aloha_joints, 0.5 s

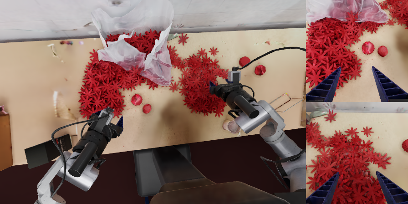R joints -14 -46 25 -121 -17 70 -46, 417 -253 106, 64 0 -77, 2 -100 2, 83. L joints 24 79 -3 -135 50 30 79, 313 260 160, 57 -38 -73, -56 -83 0, 69. Camera 318 168 892, 4 -11 -99, -10 -99 10
[0.423, 1.371, -0.055, -2.357, 0.877, 0.532, 1.375, 0.67, -0.243, -0.805, 0.442, -2.105, -0.295, 1.230, -0.804, 0.80]

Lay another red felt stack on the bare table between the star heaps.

[0.423, 1.371, -0.055, -2.357, 0.877, 0.532, 1.375, 0.68, -0.174, -0.837, 0.192, -1.817, -0.367, 1.108, -0.786, 0.81]
